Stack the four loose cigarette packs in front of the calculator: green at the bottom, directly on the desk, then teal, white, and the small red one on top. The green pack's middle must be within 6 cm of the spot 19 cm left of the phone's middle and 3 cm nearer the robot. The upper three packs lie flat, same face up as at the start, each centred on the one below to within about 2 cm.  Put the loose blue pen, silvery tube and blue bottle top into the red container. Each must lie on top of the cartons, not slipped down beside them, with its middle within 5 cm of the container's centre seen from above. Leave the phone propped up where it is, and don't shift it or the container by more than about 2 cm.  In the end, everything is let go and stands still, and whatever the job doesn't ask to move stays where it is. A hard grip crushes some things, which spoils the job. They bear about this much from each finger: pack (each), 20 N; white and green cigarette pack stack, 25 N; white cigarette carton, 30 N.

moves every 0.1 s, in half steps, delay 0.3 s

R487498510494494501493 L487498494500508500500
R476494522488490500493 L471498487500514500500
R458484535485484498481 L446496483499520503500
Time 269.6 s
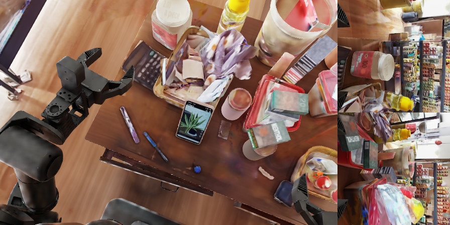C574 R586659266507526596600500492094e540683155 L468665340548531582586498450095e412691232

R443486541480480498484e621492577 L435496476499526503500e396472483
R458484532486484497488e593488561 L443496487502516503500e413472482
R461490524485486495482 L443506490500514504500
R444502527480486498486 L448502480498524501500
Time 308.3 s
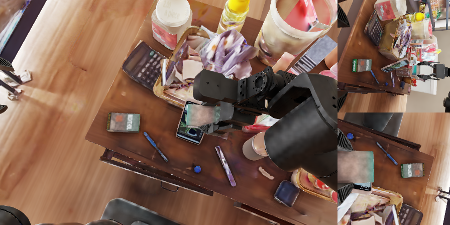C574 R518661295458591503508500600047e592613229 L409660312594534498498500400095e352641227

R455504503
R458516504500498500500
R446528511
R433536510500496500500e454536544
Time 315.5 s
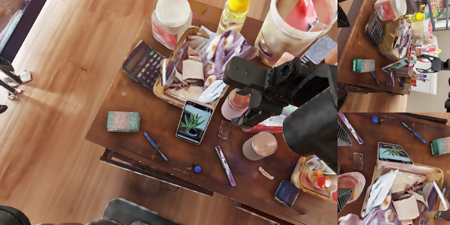C574 R548668303471596507524500597068e596611223 L409660312594534498498500400095e352641227

R564500501502502499500
R583502502501506497500
R553500499
R554500500
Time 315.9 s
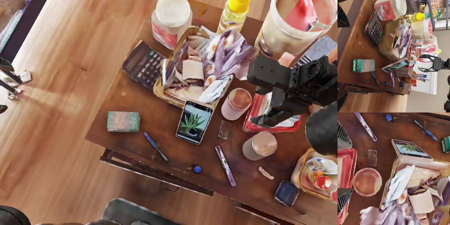C574 R558668304472596508525499597068e598612219 L409660312594534498498500400095e352641227

R567502502
R584504501
R555504498
R548510499499504498500
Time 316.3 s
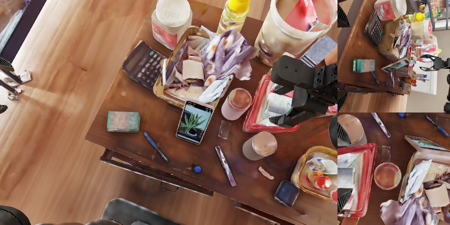C574 R571668304473596508525499597068e600612215 L409660312594534498498500400095e352641227

R548516499
R553518499
R543514498
R534510498498504501500
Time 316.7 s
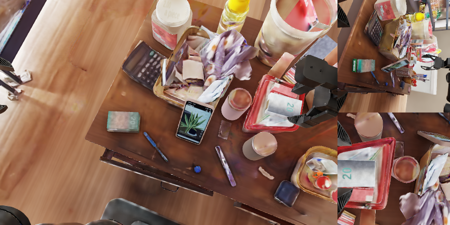C574 R580670304473596508526499597068e601613214 L409660312594534498498500400095e352641227

R522508498
R515512498
R509516499
R509516499
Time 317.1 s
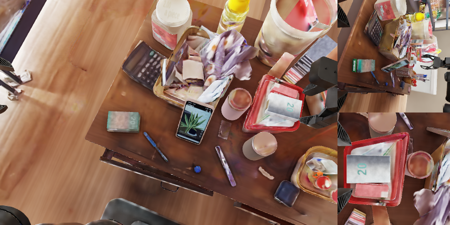C574 R586672304473596508528500596068e601614213 L409660312594534498498500400095e352641227

R509514499
R508514502
R508514502
R507512500
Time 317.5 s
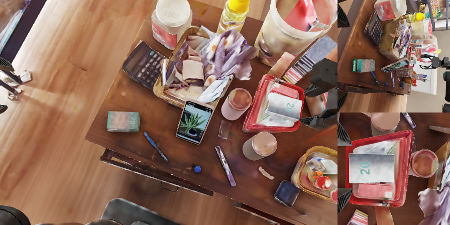C574 R587674304473596508528500596068e601615213 L409660312594534498498500400095e352641227

R504508500
R504504500
hold
hold
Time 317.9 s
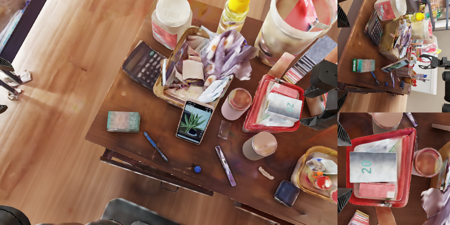C574 R588676305473596508528500596068e601616213 L409660312594534498498500400095e352641227

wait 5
R496512500
R490524503
R488530503
R488528503
R493516500499498498495
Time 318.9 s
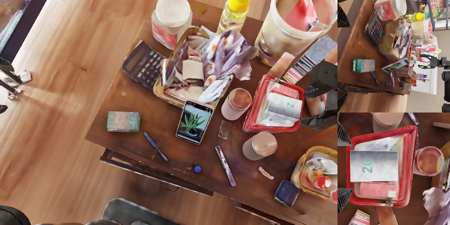C574 R588679305473596508528500596068e601616214 L409660312594534498498500400095e352641227

R496506498499498498495
R497500499500500500490
R497498499500500500490
R497498499500500500490
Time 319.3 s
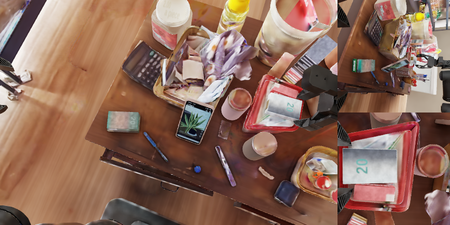C574 R587683305474596508527500596064e601618214 L409660312594534498498500400095e352641227

R498498501500500500490
R500498500500500500492
R500498500500500500493
R500500500500500500495
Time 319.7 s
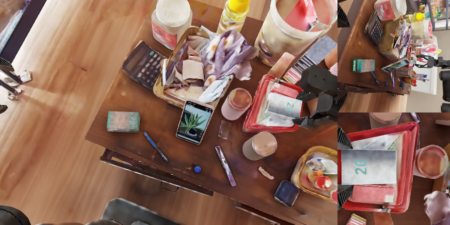C574 R586683305474596508527500596055e601618214 L409660312594534498498500400095e352641227

R500500500500500500495
R500484500500500500505
R500468500
R499452503
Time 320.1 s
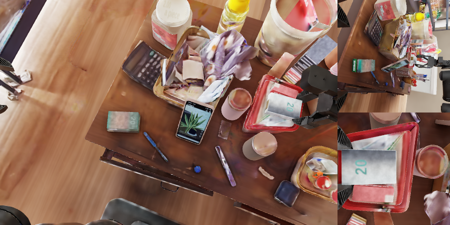C574 R586683305474596508527500596055e601617214 L409660312594534498498500400095e352641227

R501446502
R501466502
R501488502
hold
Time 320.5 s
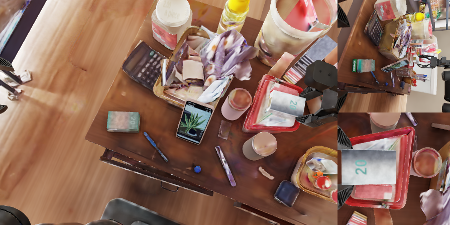C574 R586675305474596507527500596055e601615214 L409660312594534498498500400095e352641227

hold
R478494494
R456488489
R437482489501496502500
R433478489501494502500
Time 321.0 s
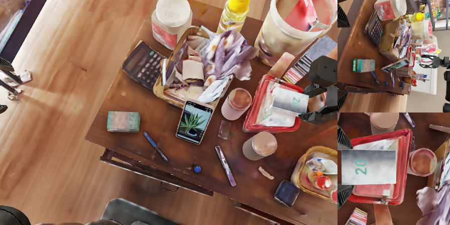C574 R585673305474596507528500596055e601614214 L409660312594534498498500400095e352641227

R431478490
R457486495
R455486494502496499500
R441484491502496499500
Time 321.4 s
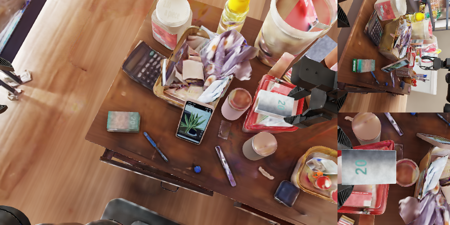C574 R571669302473596507526501597055e601612214 L409660312594534498498500400095e352641227

R425478491502492499500
R449484493
R450484495
R439482492500496500500
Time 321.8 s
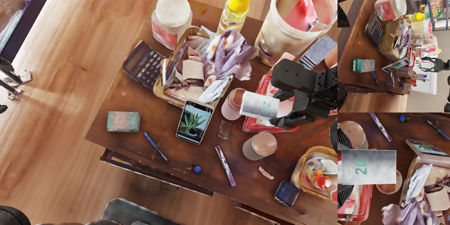C574 R561666300473596506524501597055e600611215 L409660312594534498498500400095e352641227

R425478491502490499500
R450484495502494499500
R450488495503494501500
R439490492501492502500
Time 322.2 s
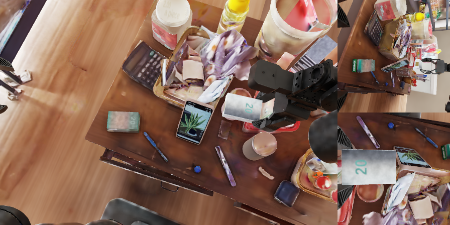C574 R549663298473596505520500598055e598609219 L409660312594534498498500400095e352641227

R424490490500490500500
R450494495502494499500
R449498493502494499500e485510525
R438504493500494500500e478516534
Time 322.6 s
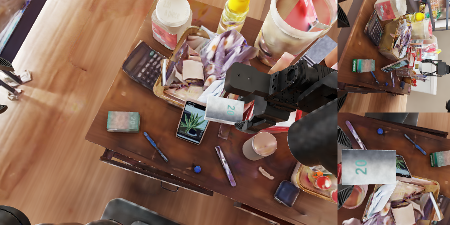C574 R538661297473596504517501599055e596609224 L409660312594534498498500400095e352641227

R422510486498490501500
R449506493
R449510493501494502500
R439518495
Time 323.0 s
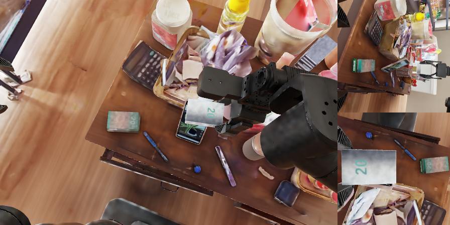C574 R526661295473596503513500599055e592610230 L409660312594534498498500400095e352641227

R425524491500492500500
R450516495500494500500
R453520500
R443528506500498500500
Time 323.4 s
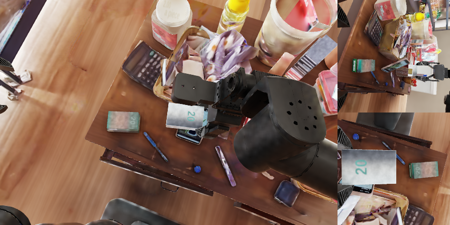C574 R515664294473596503509500600055e587612237 L409660312594534498498500400095e352641227

R430534504498494501500
R456524505
R460528510
R449534516502498499500
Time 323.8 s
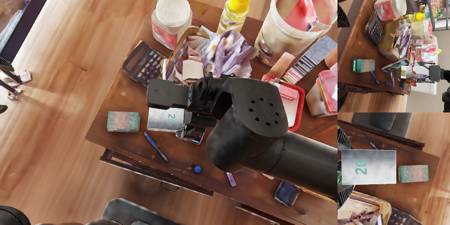C574 R502670294472596502506500600055e579616244 L409660312594534498498500400095e352641227

R437542512
R461530509
R462532511
R453540519e460512522
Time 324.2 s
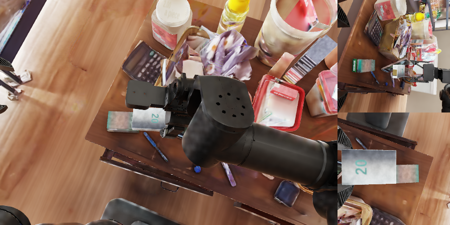C574 R493675297473596502505499600055e572619249 L409660312594534498498500400095e352641227

R444550515498498501500e452514524
R465532512
R470534509
R469538511
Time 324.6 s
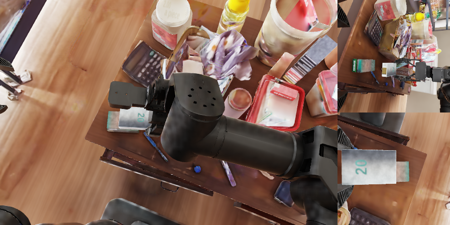C574 R484683300473596502504500600055e563623254 L409660312594534498498500400095e352641227

R469540507500498500500
R476532507
R481526507
R487518505
